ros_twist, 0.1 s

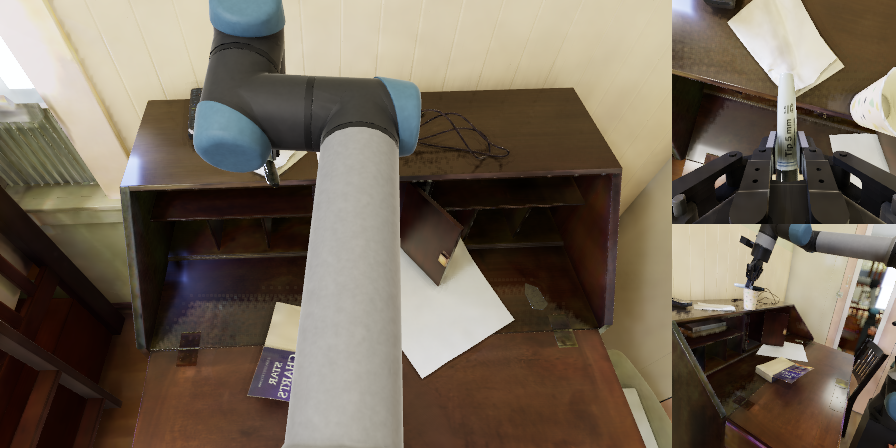R 667 101 378, 26 8 -96, 29 -96 0, 17. Camera 149 -4 877, 59 -1 -80, -2 -100 0

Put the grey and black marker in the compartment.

twist: {linear: {x: -0.007, y: -0.071, z: -0.072}, angular: {x: 0.11, y: -0.21, z: -0.06}}
gripper: {position: 0.000}
